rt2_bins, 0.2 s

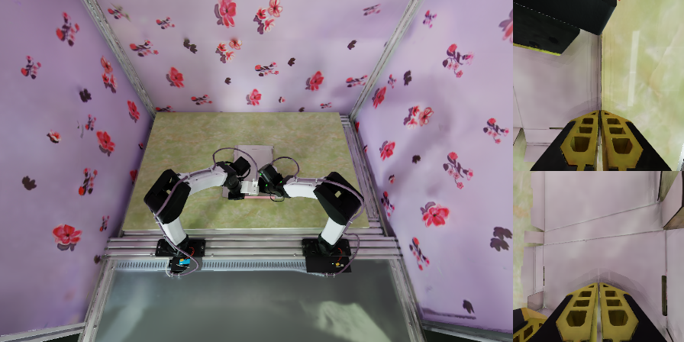R 287 -38 15, 43 35 -83, 0 -92 -39, 0. L 228 54 28, -1 -25 -97, -100 2 1, 1. Camera -165 -5 951, 50 -1 -87, 0 -100 1

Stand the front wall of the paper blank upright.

0 128 128 127 128 128 128 255 128 128 128 127 128 129 143
